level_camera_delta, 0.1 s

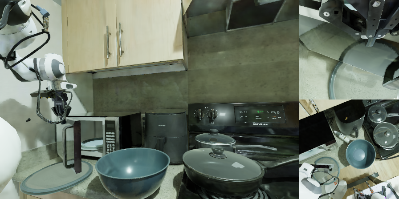R -459 95 769, 5 99 14, 91 1 -42, 0. Camera 359, 0 -2 100, 100 3 0

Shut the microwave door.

R560503551499493500500
